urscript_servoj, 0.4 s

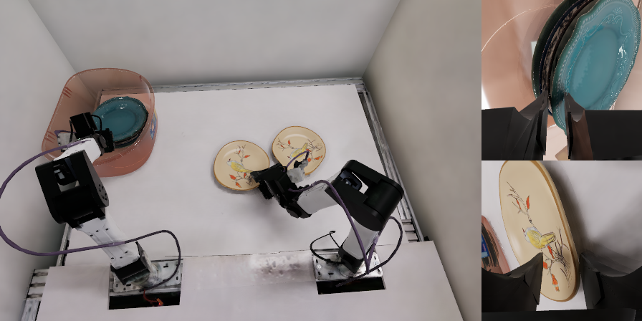R joints 45 101 28 33 23 94, 302 -57 28, 78 21 -59, -48 -41 -78, 40. L joints 19 109 67 -7 -6 -74, 457 467 78, 56 35 -75, 80 1 60, 15. Camera -133 32 940, 49 -3 -87, -6 -100 0
servoj([0.7781, 1.7642, 0.4832, 0.5810, 0.3976, 1.6357]) # right
rq_move(138) # right
servoj([0.3298, 1.8981, 1.1639, -0.1164, -0.1038, -1.2959]) # left
rq_move(211) # left

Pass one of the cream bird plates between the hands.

servoj([0.7753, 1.7864, 0.4580, 0.6255, 0.3957, 1.6328]) # right
rq_move(255) # right
servoj([0.3299, 1.8903, 1.1830, -0.1478, -0.1033, -1.2954]) # left
rq_move(163) # left
